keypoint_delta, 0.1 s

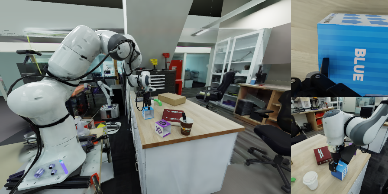R 11 370 867, 3 99 -10, -32 11 94, 88. Camera 455, -1 28 96, 100 2 0

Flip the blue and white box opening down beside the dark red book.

R502502492497503501496499510
